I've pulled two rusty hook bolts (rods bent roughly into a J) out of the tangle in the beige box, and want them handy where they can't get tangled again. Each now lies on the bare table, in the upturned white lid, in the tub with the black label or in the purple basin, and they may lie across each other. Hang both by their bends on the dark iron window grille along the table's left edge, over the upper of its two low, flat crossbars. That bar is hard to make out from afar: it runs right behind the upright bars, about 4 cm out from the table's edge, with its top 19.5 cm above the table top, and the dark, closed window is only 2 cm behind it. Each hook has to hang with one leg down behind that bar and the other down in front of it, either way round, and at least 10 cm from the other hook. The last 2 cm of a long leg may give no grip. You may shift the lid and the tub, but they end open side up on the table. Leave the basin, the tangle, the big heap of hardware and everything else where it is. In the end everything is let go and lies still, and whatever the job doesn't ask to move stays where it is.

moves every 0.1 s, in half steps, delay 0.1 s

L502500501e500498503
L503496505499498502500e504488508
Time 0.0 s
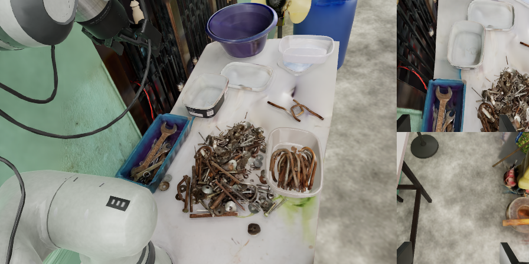C546 R624578328518588545595497468088e560534192 L454578388516587547594501467088e421535240

L505492512495494503500e509476521
L509488521492490506500e514460536
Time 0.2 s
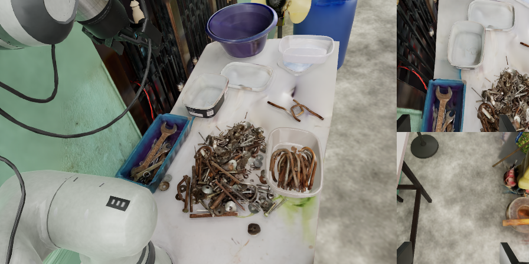C546 R624578328518588545595497468088e560534192 L455577389514587547595501469088e422533242

L512486529491488508500e518450547
L521486534489486509500e520446556
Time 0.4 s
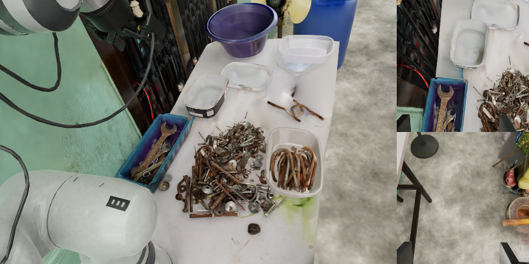C546 R624578328518588545595497468088e560534192 L456576392510589544596503473088e424528246

L530488539489484509500e524442568
L541488548488482511500e529438580
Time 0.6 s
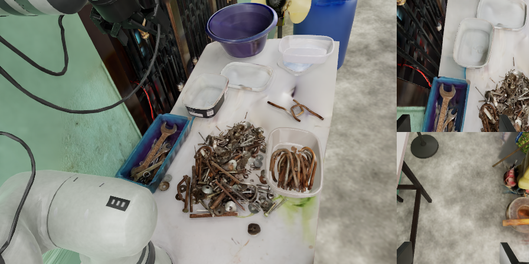C546 R624578328518588545595497468088e560534192 L459575396505591541597505478088e426523253

L553492552490482512500e533440591
L564498557488480514500e537442605
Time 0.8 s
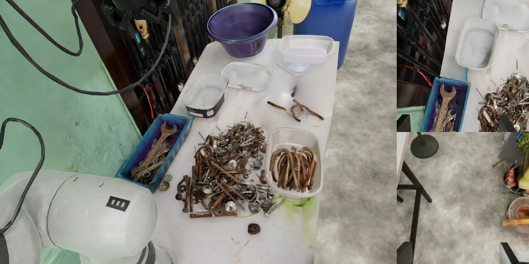C546 R624578328518588545595497468088e560534192 L464575401499593538598508484088e429517262

L579508559488480511500e541448616
L589518562488482511500e546456625
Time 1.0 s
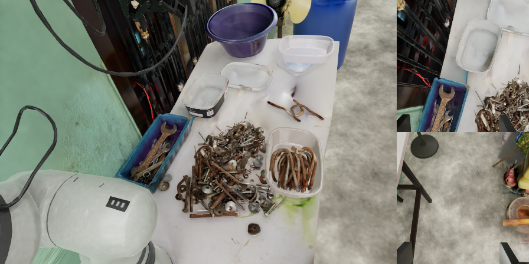C546 R624578328518588545595497468088e560534192 L472576407492594533599511491088e433511273

L600526564489482509500e549468631
L614538560491480508500e551480638
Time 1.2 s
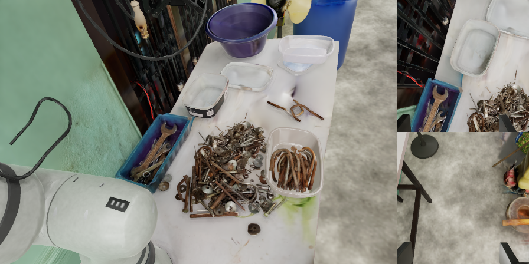C546 R624578328518588545595497468088e560534192 L482579413487595529599514497088e438508286

L624550555490480505500e553494642
L627560547489480504500e555508643
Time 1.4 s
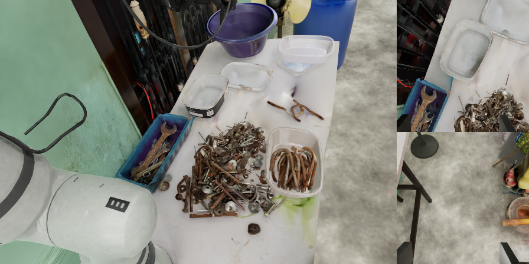C546 R624578328518588545595497468088e560534192 L495584419484596525599516503088e444507300

L631568540489480501500e555522643
L633576534490478499500e554538640
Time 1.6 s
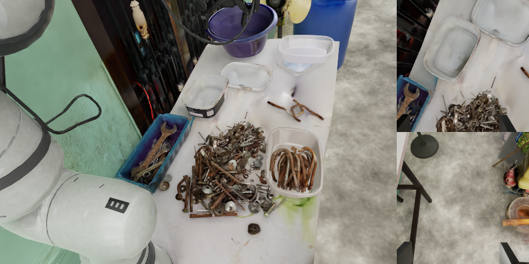C546 R624578328518588545595497468088e560534192 L509592422482597519598516510088e449509315

L630584526490476497500e554552635
L625586519488474495500e549564631
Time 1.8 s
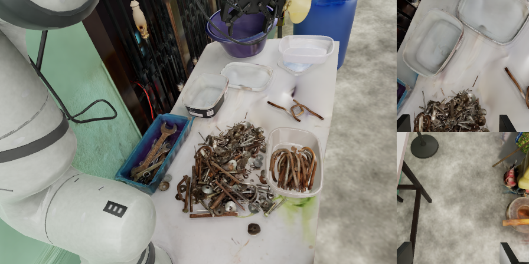C546 R624578328518588545595497468088e560534192 L522601425482597514597515518088e455514328

L619588511487472494500e550576621
L614590505487472494500e549586609
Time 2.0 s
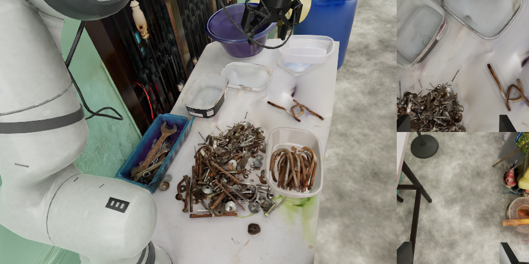C546 R624578328518588545595497468088e560534192 L535611426483598508595514527088e460521341

L601588501485470493500e544590597
L585586501485466493500e538596585
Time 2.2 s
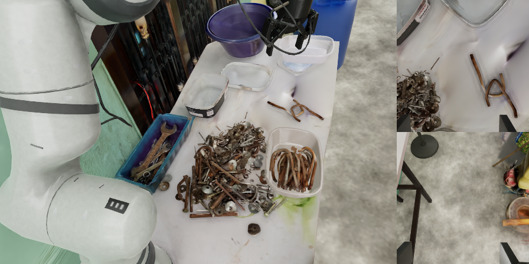C546 R624578328518588545595497468088e560534192 L546621425486599501592513537088e464530351

L575582498484466494500e535598574
L564580496483466496500e531598563
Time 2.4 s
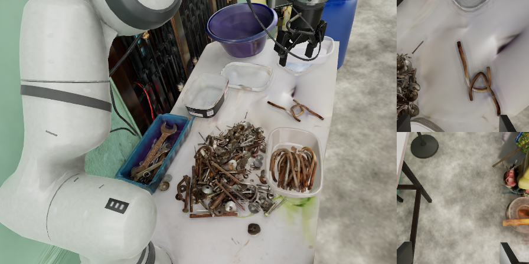C546 R624578328518588545595497468088e560534192 L553630425489599493587513547088e467539359

L552576497483466496500e527596552
L540574499484468497500e523588541
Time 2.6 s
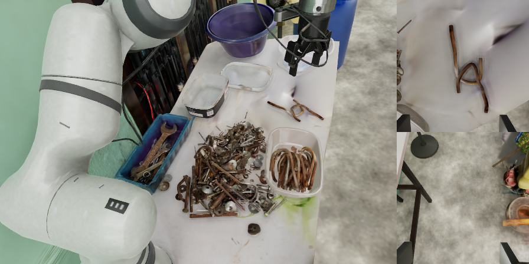C546 R624578328518588545595497468088e560534192 L559639424492599485580515557088e470549364

L531566497484470500500e521580531
L524558497486472501500e518572523
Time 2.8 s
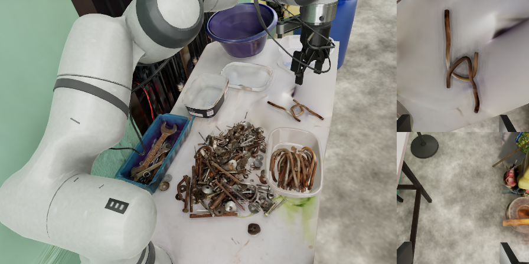C546 R624578328518588545595497468088e560534192 L562646424494598479574519565088e472557367

L517550499489476501500e514562517
L510540498492482501500e508546512
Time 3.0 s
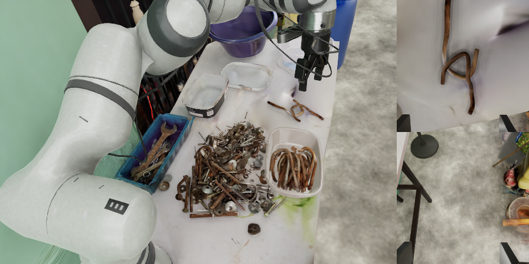C546 R624578328518588545595497468088e560534192 L564652424496597474567522571088e473564369

L504526498493486502500e506534508
L503514500496492502500e505522504
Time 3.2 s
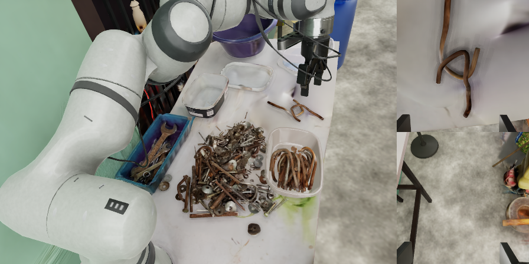C546 R624578328518588545595497468088e560534192 L564655423497596471563524574088e474567370

L503504500e504510501
hold
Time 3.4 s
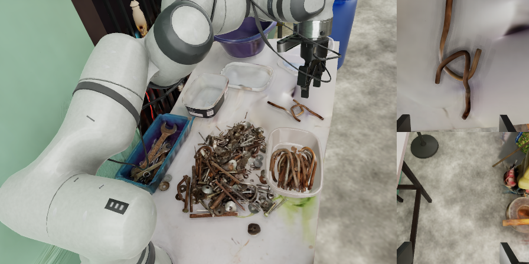C546 R624578328518588545595497468088e560534192 L565656423497596471562525574088e474569371

hold
hold
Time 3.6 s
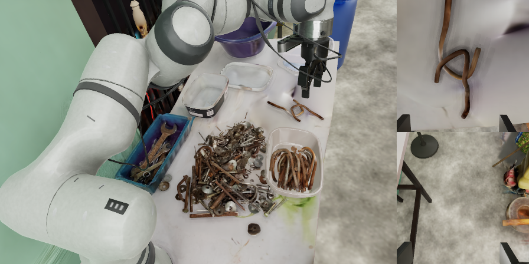C546 R624578328518588545595497468088e560534192 L565656423497596471562525574088e475569371

hold
L500518500502500501460
L501536498504500501460
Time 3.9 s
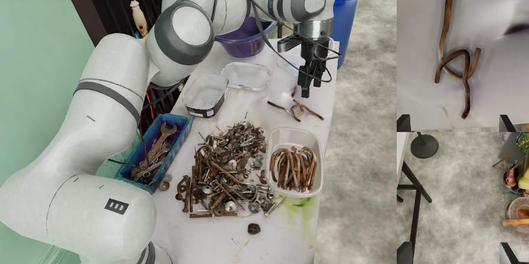C546 R624578328518588545595497468088e560534192 L564656423496596471562525574085e475569371

L504552495506500502460
L504550495506500502460
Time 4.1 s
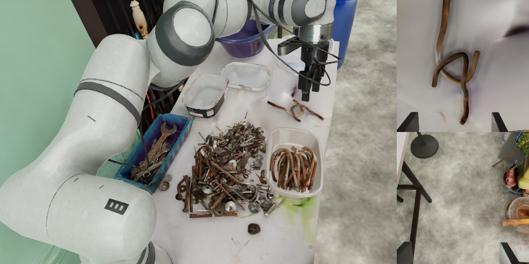C546 R624578328518588545595497468088e560534192 L565662423496596473562524575065e475570371

L503526500504500501460
L503520500503500500466
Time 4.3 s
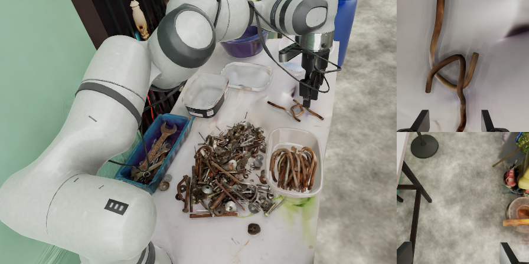C546 R624578328518588545595497468088e560534192 L565665422495596474562523575046e475571371

L500522500503500500476
L500528497503500500485
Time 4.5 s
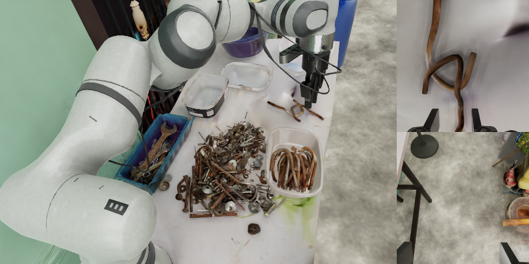C546 R624578328518588545595497468088e560534192 L565667422494597475562523575027e475571371

L503520500501500498495
L500512500
